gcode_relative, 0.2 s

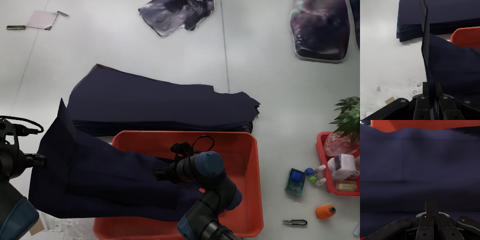R 435 145 255, 7 55 -83, 5 -83 -55, 0. L 385 466 554, 43 7 -90, -1 -100 -8, 9. Camera 146 52 1277, 47 3 -88, 6 -100 0

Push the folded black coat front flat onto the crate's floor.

T1 G91 G1 X-1.1 Y3.0 Z2.7 A0.4 B0.5 C0.0 S0.0
T2 G91 G1 X0.0 Y0.0 Z0.0 A0.0 B0.0 C0.0 S0.1
